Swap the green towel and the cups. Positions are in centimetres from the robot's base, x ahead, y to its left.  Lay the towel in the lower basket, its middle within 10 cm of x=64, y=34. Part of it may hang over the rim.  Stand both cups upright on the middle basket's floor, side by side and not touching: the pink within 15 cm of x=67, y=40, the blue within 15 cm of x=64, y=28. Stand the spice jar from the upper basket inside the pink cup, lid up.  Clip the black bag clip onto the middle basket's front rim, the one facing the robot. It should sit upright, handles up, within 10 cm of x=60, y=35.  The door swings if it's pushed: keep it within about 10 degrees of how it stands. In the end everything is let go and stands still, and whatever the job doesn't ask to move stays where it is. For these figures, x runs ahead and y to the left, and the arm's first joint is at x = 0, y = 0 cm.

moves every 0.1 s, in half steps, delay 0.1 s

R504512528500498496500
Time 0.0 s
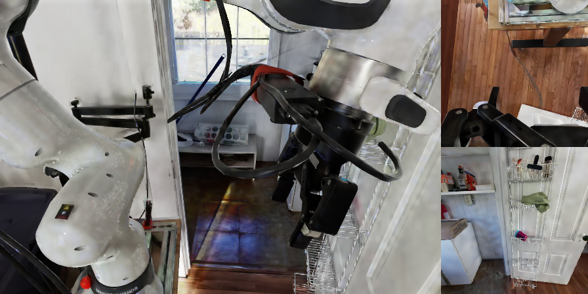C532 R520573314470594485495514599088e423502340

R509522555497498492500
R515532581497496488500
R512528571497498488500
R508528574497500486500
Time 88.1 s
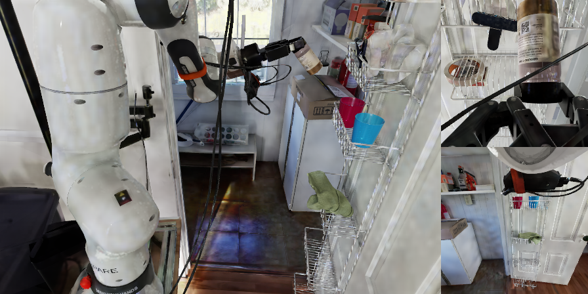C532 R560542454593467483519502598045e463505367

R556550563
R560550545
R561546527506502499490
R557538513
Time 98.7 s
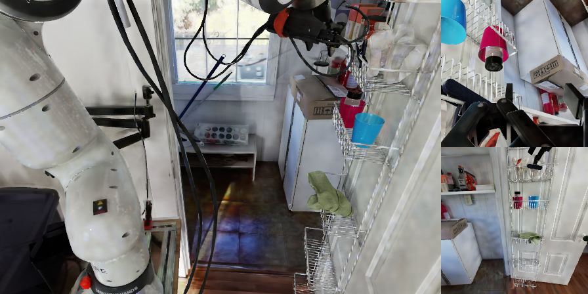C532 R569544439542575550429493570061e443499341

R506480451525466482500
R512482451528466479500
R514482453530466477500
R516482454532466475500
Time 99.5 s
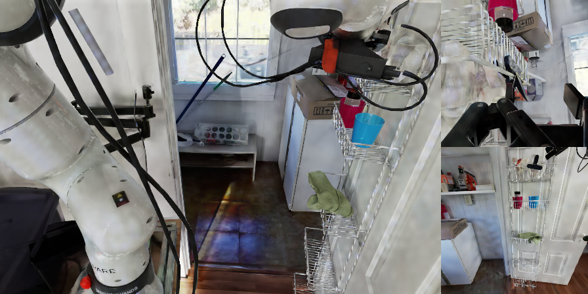C532 R580539421537545581410496543061e445499329

R505478488523470484500
R504476496523470484500
R508476497523470486500
R510480501515478489500
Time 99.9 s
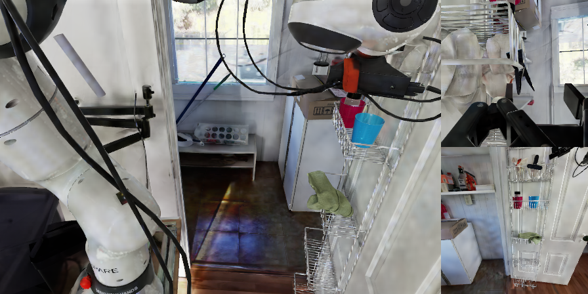C532 R581537415531532590406499533061e448500326

R510484505513480491500
R509482511511482491500
R507484511511480493500
R509484507511482493500
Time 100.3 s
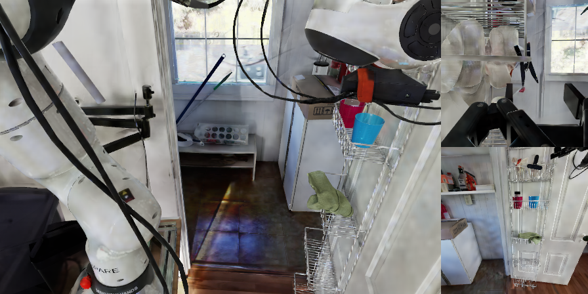C532 R583536413527525593404502528061e451500326

R509486507511482493500
R509486507511482493500
R507486507509484493500
R503488512506486496500
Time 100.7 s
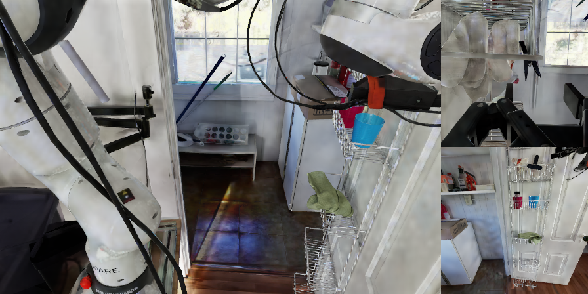C532 R585535410524519595403504524061e453499328

R499488516504488498500
R496488520502490498500
R496488520502490498500
R494488521502490500500
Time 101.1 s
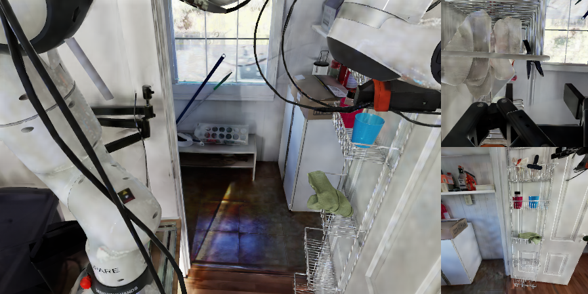C532 R586535410523519595403505523061e455499329

R494490519502490500500
R497492516502492500500
R499496510
R500500504
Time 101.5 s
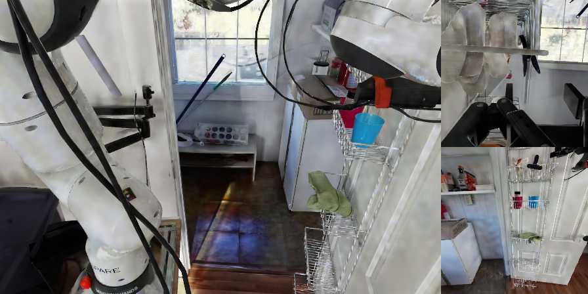C532 R585534412519518597402505519061e456499329

hold
hold
hold
hold
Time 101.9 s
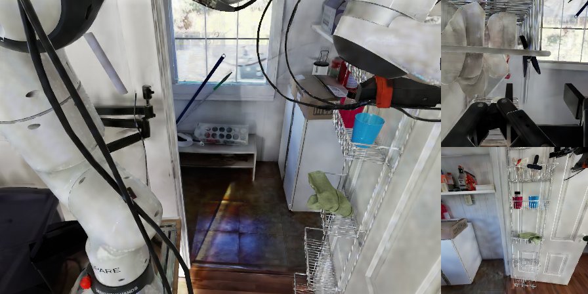C532 R585534412519518597402505518061e457499330

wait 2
R502502522
R508508543
R513512561502500500500
R518518569
R524520568
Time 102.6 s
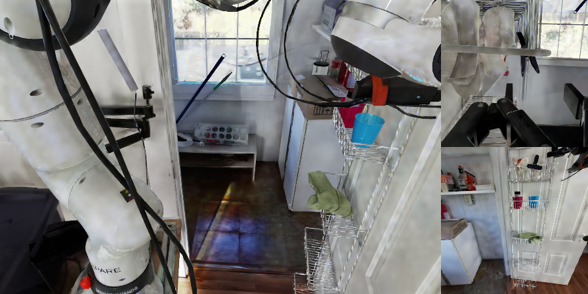C532 R585534419517515597402504517061e459499332

R525520560
R524516540496506498500
R523512534496508498500
R521510528496508498500
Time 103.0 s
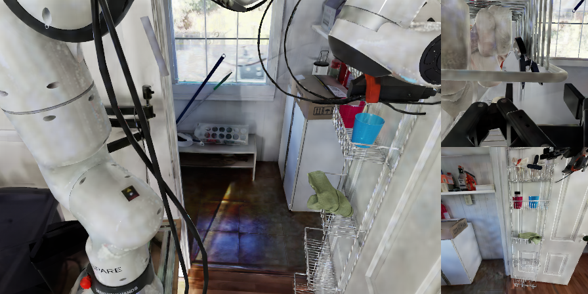C532 R587536426516515598401504516061e462500337

R518508527498506498500
R516508521496506498500
R516510519496506500500
R516510519496506500500
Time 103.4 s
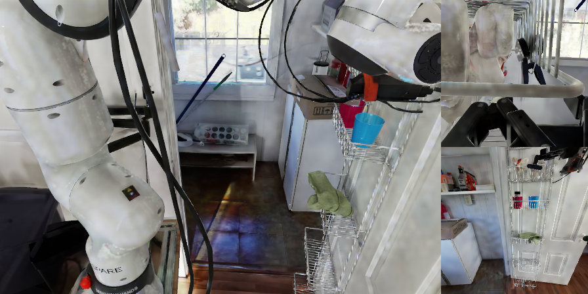C532 R587536429517514598401505516061e463500339

R516510521496506500500
R516510525496506500500
R516510523496506500500
R515510517496506500500
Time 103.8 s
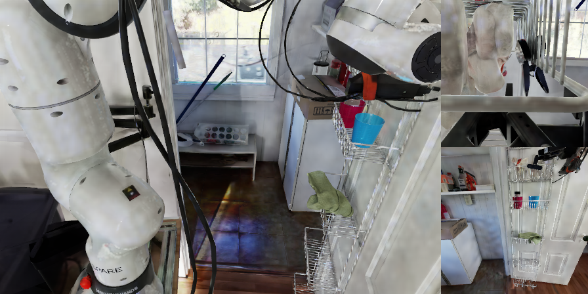C532 R588536432516514598401504516061e464500340

R515510511496508498500
R514508505496508498500
R512508503496506498500
R510508503496506500500
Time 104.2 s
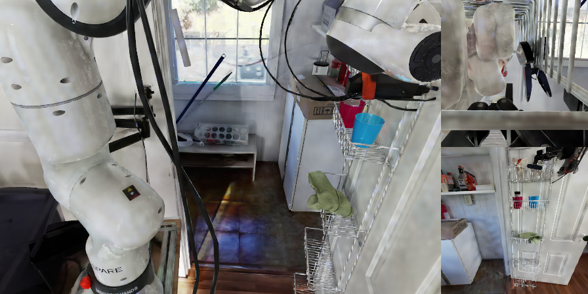C532 R589537433517514597402505517061e464500341

R508506503496506500500
R506504503
hold
hold
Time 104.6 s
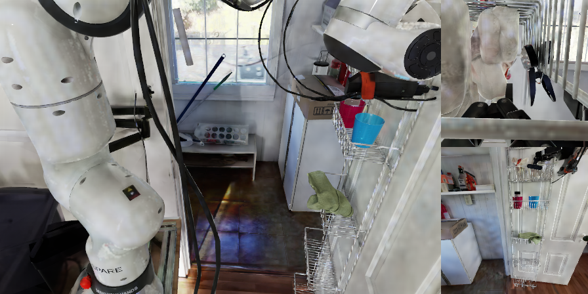C532 R589538434519516597402506519061e464500341

R502500496
R500500496
hold
hold
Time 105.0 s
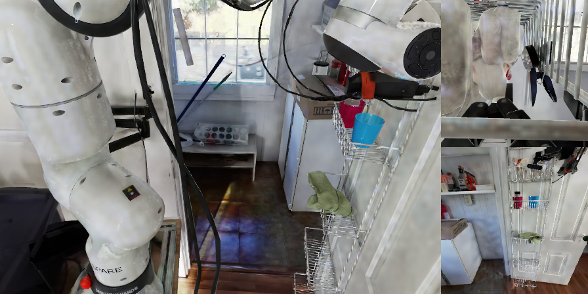C532 R590538433520516597402506519061e464500341

hold
hold
hold
R498498500500498502460
R498498498500498502460
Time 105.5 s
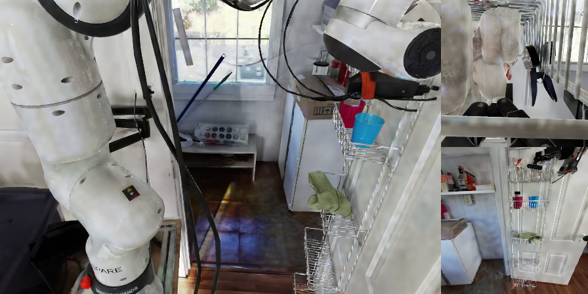C532 R590538433520516597402506519058e464500341

R498498498500498502460
R498498500500498500460
R498498500500498500461
R498498500500498500471
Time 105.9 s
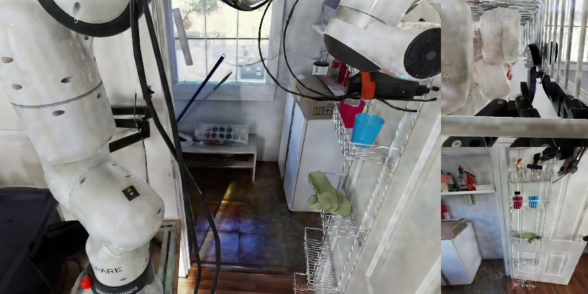C532 R590537433520516597402505519021e464500341

R498500500500498500480
R496502500500498500486
R496502500500498500486
R498504500500498500486
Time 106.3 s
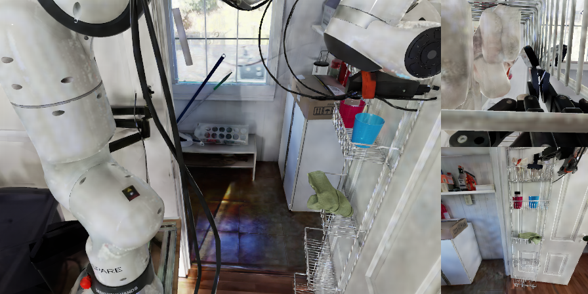C532 R590537433520516597402505519015e464500341

hold
hold
hold
hold
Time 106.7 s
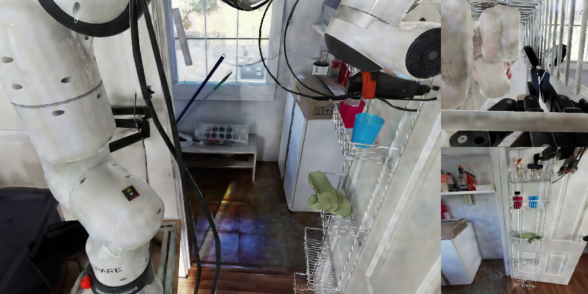C532 R590537433519516597402505519015e464500341

R498502502
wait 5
R498484502
R498464502
R496446502
R498430500
R470438499504504500490
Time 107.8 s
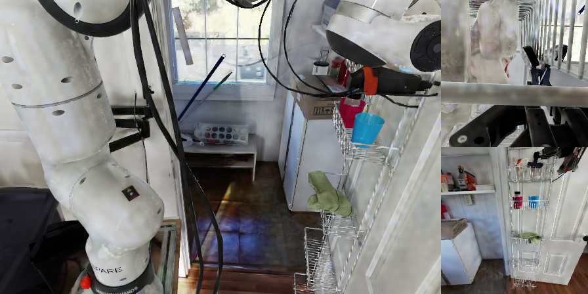C532 R589534434518517597402505517015e463500340

R439452495510504499490
R431466492510506499490
R421494487510508499490
R414516483510508499490
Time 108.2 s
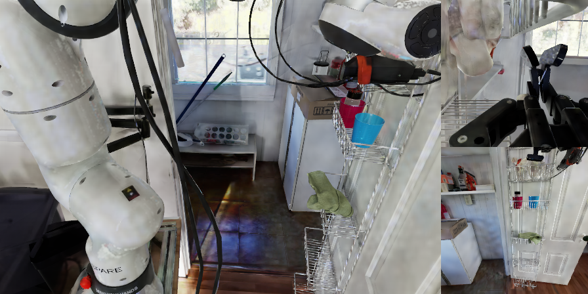C532 R582529435516514598401504515015e459499336

R408530484510508497490
R420550485510510495490
R432564484510510495490
R448570484507510493490
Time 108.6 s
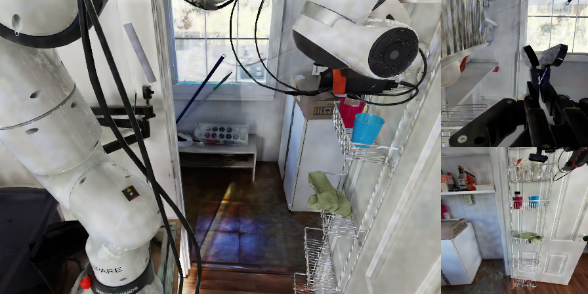C532 R570536435515510598401503514015e454499330

R466578483503510494490
R481582484501510494490
R493586485501510494490
R501562484503510494490
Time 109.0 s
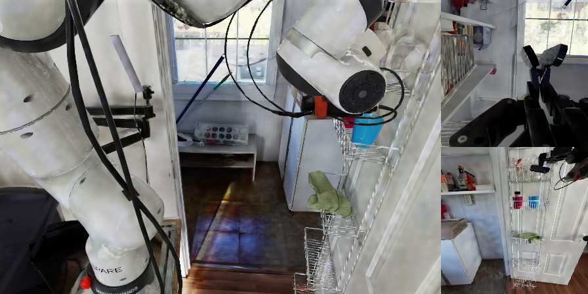C532 R565549435515510598401504515015e453499329

R507566483501508494490
R509570485501506494490
R511582485501506494490
R511566487501506494490
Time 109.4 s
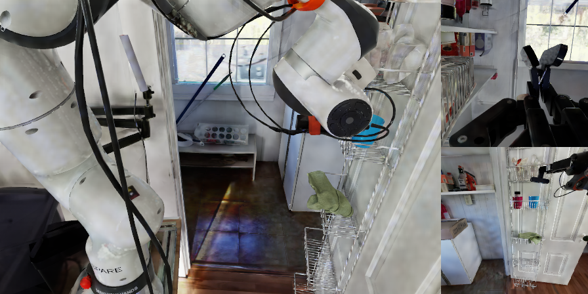C532 R565560434516510598401505516015e455499332

R517570487501506494490
R521572486499506494490
R523568486499508494490
R543562482498508496490
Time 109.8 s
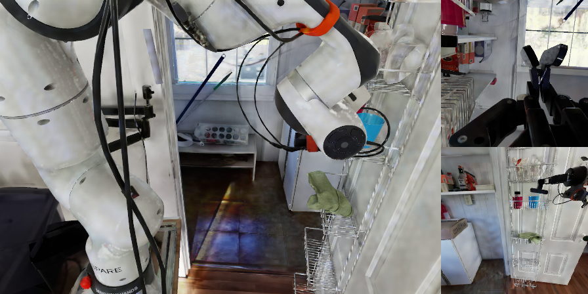C532 R566572433516511598401506516015e460499337

R562552479496506496490
R584528477494506495490
R596508478494506495490
R593498482492504495490
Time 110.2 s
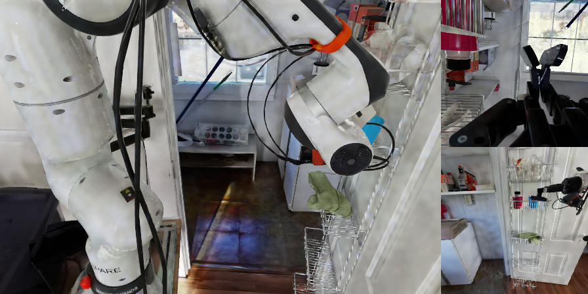C532 R573578431518513598402506517015e466501343

R581492485492504497490
R567490488492504499490
R557490489492504501490
R547488488494502503490
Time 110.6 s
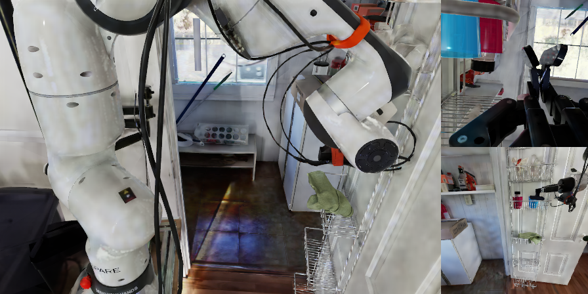C532 R582578430518517597402509517015e471502348

R541490488494502503490
R537490487
R535490487
R535490489496504500490
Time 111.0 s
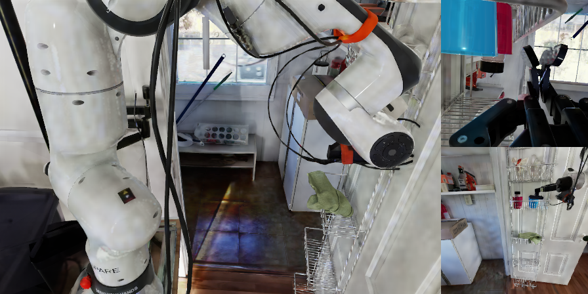C532 R586578429517519597402508516015e473503349

R533490489496504500490
R527490490
R521490490
R517490490
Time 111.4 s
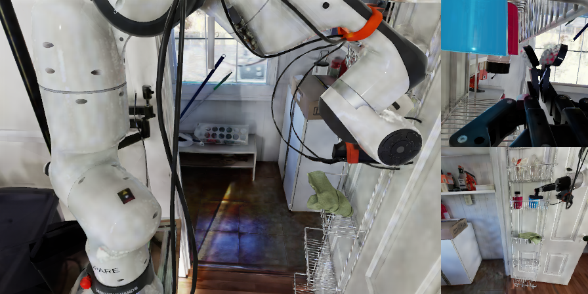C532 R588577429517520596402509516015e474503350

R515490491
R515490491
R515490491
R513492491
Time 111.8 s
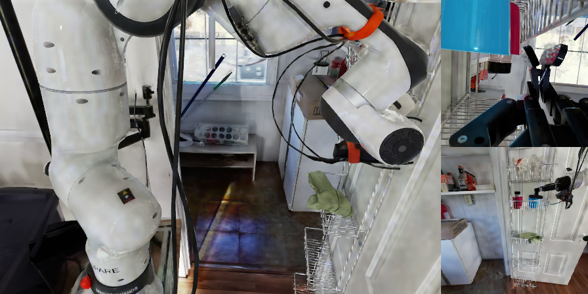C532 R589577428518520596402509516015e475504350

R509496493
R504500498
hold
hold
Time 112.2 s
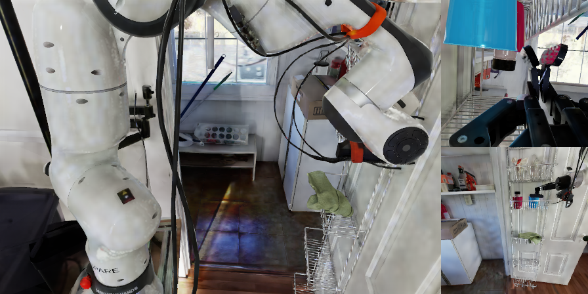C532 R590576427519520596402508517015e475504350

hold
R498508502
R496514502
R494516503
R494518503
R492520503
R492518503
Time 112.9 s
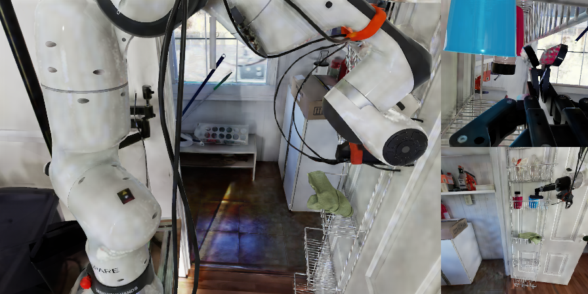C532 R590578427518521596402508517015e475504351

R492518503
R492520503
R494516503
R494516503
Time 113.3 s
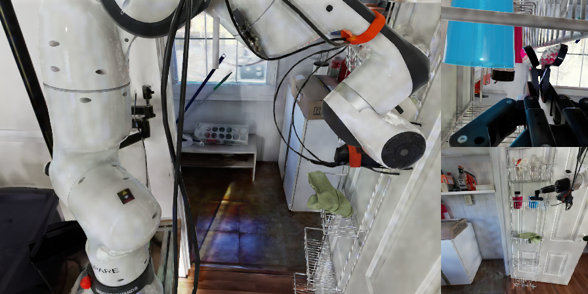C532 R590581427518523596402507517015e476504352

R494516503
R496514502503502494490
R496514502503502494490
R496516502505500494490
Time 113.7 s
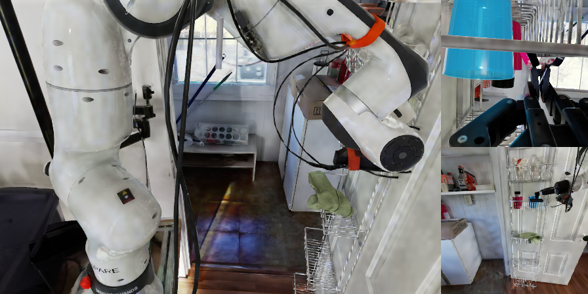C532 R590584427518524595402506517015e477505353

R496514502505500494490
R496514502505500494490
R496514502505500494490
R498512502507500493490
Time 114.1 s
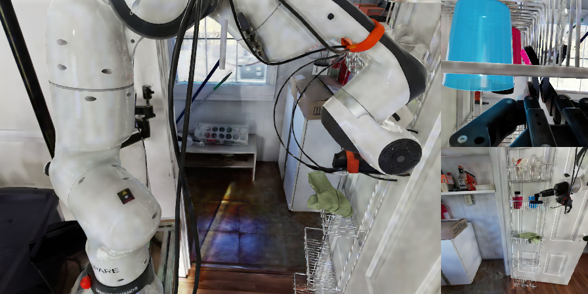C532 R590586428518524595402506517015e478505354

R498508500505500494490
R498508500505500494490
R498510500505500494490
R498510500505500494490
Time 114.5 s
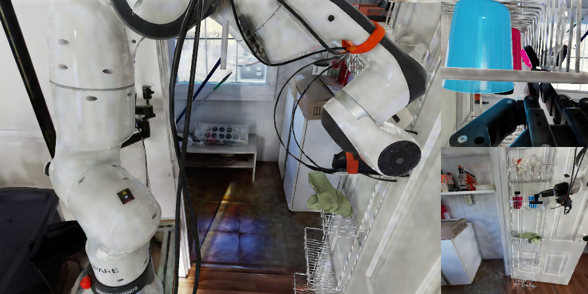C532 R590586428518523596402506517015e478505354

R498510500505500494490
R498510500503500494490
R498510500
R498510500
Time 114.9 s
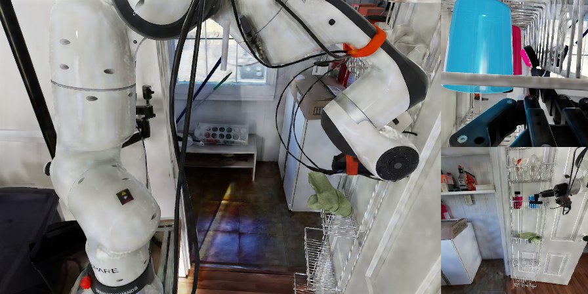C532 R590586428518521596402507517015e479506354

R498510500
R498510500
R498508500500502498534
R496506500500502498534
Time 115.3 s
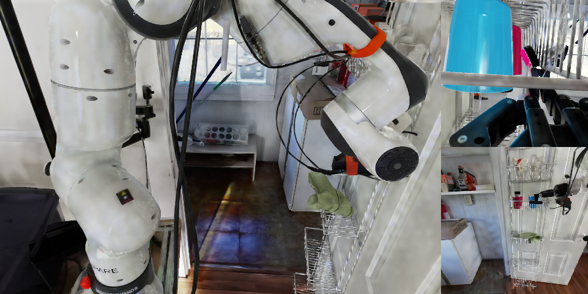C532 R590586428518520596402508517015e479506354

R494504501498502498533
R494496501500502500524
R494486503500502500515
R494482503500502498507
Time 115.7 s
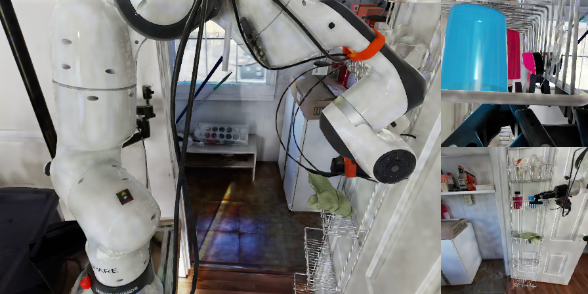C532 R589588428518521596402508517049e479506354

R493470485
R489460467
R482450453
R473444444
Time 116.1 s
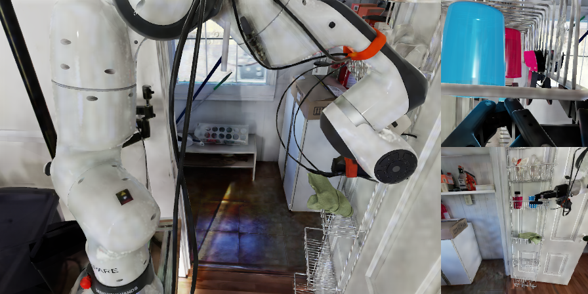C532 R590586426519521596402509517049e478505353

R446444454
R421446469
R399454489
R388460502
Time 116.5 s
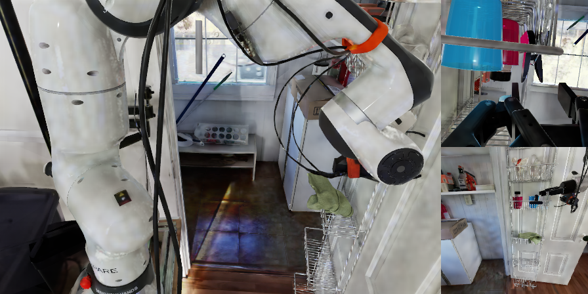C532 R584581420519521596402510518049e472502346

R387464512
R409470510
R420474507
R432478504
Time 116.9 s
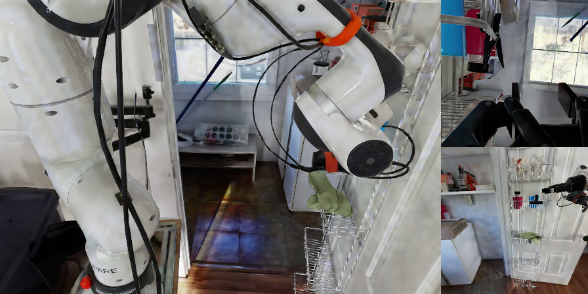C532 R573578422519520596402509518049e463500339

R438480503
R444482503
R450482502
R456482502
